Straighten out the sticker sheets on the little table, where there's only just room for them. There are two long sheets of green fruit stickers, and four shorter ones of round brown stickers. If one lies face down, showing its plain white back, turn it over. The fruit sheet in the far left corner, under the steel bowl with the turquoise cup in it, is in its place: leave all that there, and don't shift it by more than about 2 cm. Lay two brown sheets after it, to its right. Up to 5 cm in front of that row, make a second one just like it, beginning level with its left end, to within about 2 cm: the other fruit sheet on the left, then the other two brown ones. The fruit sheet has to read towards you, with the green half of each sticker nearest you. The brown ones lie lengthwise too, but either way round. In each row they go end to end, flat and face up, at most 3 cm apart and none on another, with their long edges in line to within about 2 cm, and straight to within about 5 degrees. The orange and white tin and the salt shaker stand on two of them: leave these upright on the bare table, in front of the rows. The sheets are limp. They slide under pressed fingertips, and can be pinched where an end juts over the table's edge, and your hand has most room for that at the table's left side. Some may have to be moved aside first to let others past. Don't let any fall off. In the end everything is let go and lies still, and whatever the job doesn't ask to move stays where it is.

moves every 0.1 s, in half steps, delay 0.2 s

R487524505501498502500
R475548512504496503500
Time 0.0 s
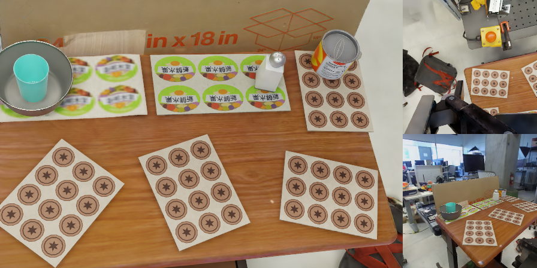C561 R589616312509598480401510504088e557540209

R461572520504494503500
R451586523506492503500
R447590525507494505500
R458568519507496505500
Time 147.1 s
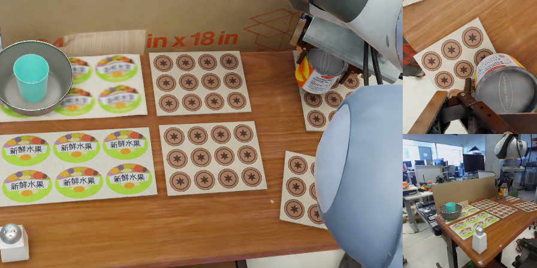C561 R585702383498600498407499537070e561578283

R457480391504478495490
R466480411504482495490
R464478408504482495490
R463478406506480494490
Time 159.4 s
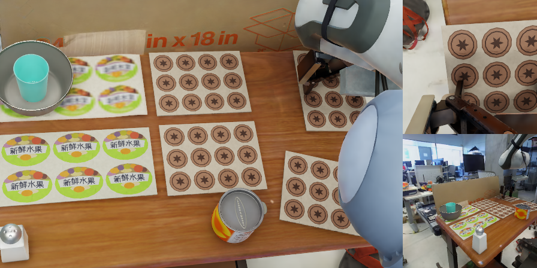C561 R595717383499600499400499492088e568587287

R503534496502488495500
R499536494501484497500
R494536490501482497500
R490536483501476497500
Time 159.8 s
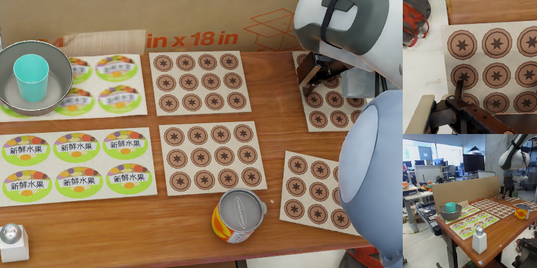C561 R595717383500600499401500488088e569587287

R486536478499470498500
R483534477500464500500
R480534477500460500500
R480532477500456500500
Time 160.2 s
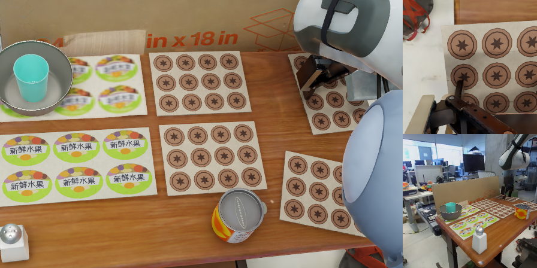C561 R595717383500600499403500477088e569587287

R479532479502456499500
R478532480502454499500
R477532483502454499500
R478532485502454499500
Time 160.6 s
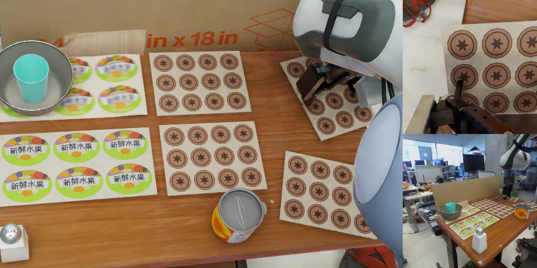C561 R594717382500600499409500458088e571586286

R480532484500454500500
R481532486500454500500
R482532485500454500500
R482530485502454499500
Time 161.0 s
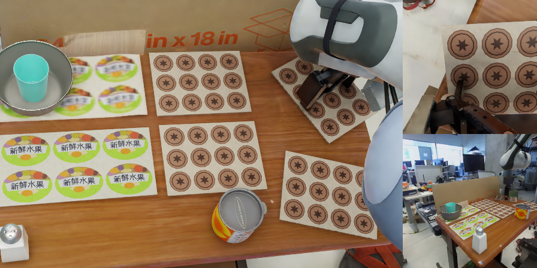C561 R592717382500600499421500439088e572585286

R481530486500456500500
R480530484500456500500
R480530484500454500500
R480530484500454500500
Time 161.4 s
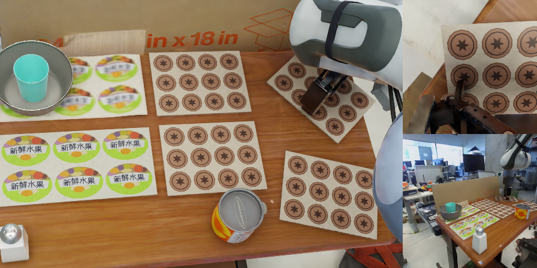C561 R591717382500600499435499424088e574585285

R480530484500454500500
R481532486500454500500
R481534486500454500500
R480534493500454500500
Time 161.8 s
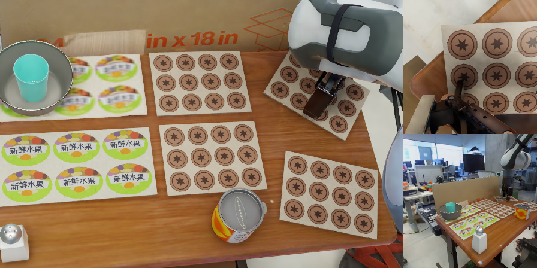C561 R590717382500600499453499412088e575585285

R480536497500454500500
R481538504500456500500
R483538507500456500500
R485538511499456498500
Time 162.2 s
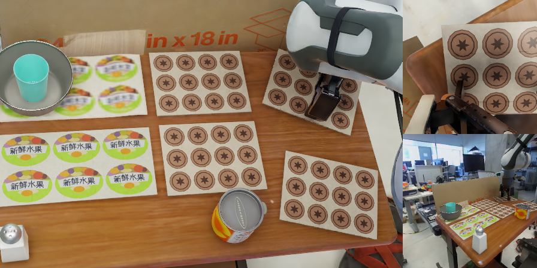C561 R588717382499600500474500404088e576585284

R487536514499456498500
R491532512499462498500
R492530511499468498500
R497530506499478498500
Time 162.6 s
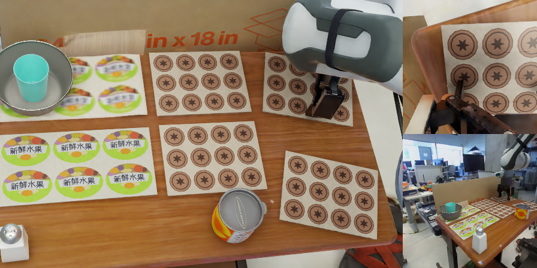C561 R586717383500600500497500400088e577586284

R498530505499486498500
R503526505499494498500
R507524505
R507524505
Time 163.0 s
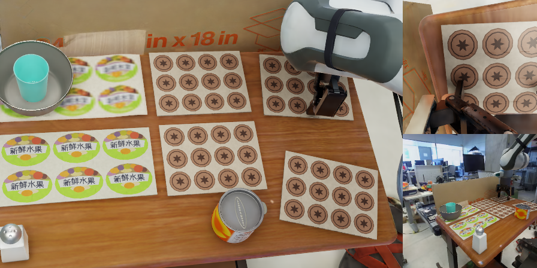C561 R585717384500600500504500400088e578587284

R507524505
R507524505
R506524506
R505524504
R504524503
R502524499
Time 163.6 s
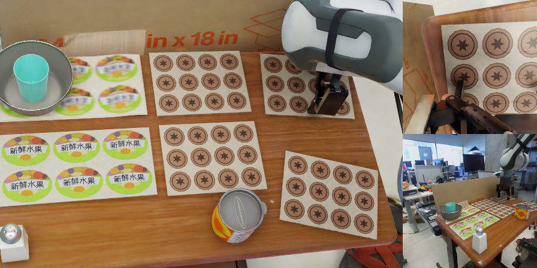C561 R586717384500600500505500400088e578587285

R502524499
R501524497
R501524497
R501524497
R501524497
R501524497
R496524497
R491524496498498501500
R482524501498494501500
R475526505498490501500
R475526505498492501500
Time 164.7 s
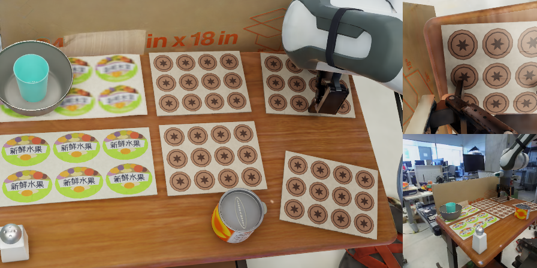C561 R586717385500600500505500400088e578588285

R473526506498490501500
R473524506500490500500
R472524507500488500500
R473524506500490500500
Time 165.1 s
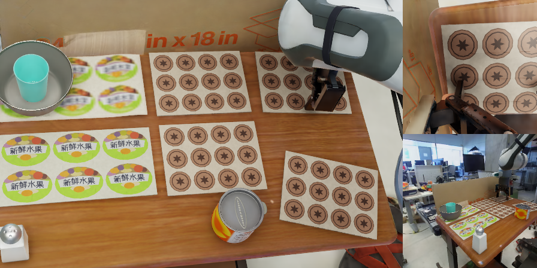C561 R584717386500600501510501400088e578588285

R473524506499490498500
R473524506499488498500
R477524504497492499500
R481524504498494501500
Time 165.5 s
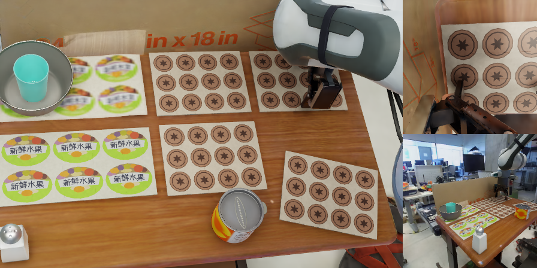C561 R582717387500600501514501401088e577589286

R487524501
R488524500
R490524499
R490524499
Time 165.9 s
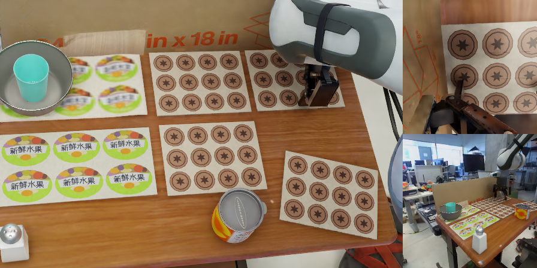C561 R581717387500600500516500401088e577589286

R490524499
R490524499
R490524499
R490524499
R490524499
R490524499
R490524499
R490502499
R490480499
R491466489500502500500
R495454480500504500500
R507436450500512500500
R512422420499520498500
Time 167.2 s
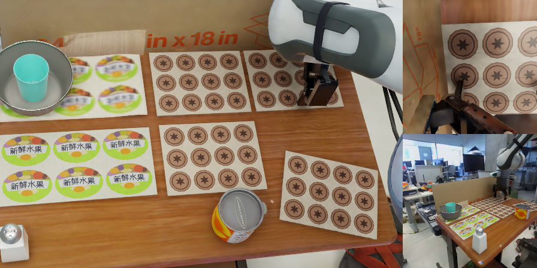C561 R580717387499600500517500401088e577588285

R516426397499528498500
R514434385502530499500
R509446389504530500500
R510460387504530500500
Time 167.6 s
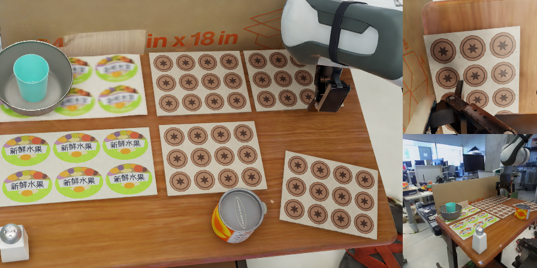C561 R583711380500600498510498400088e578581281

R512468386506532499500
R514472389506532499500
R516478388506532499500
R518482389506532499500
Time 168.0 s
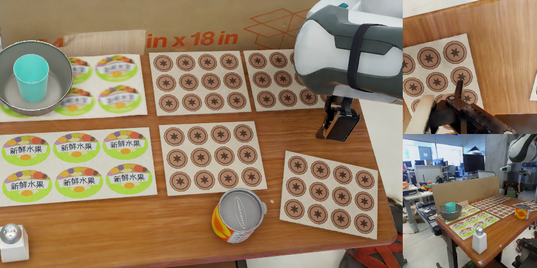C561 R586708366499600497497497400088e579571274

R517484394507532496500
R515490407507530496500
R511492421508526498500
R508492436508522498500
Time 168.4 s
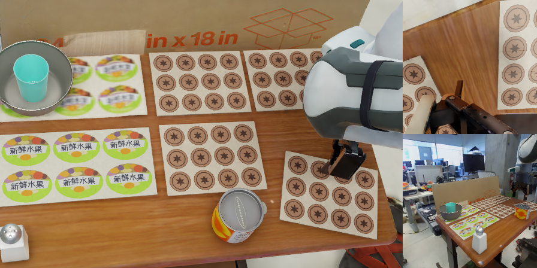C561 R589709352499600497484497401088e578565268

R507492448508518498500
R507490459508516498500
R505484472508514498500
R504484479508512498500
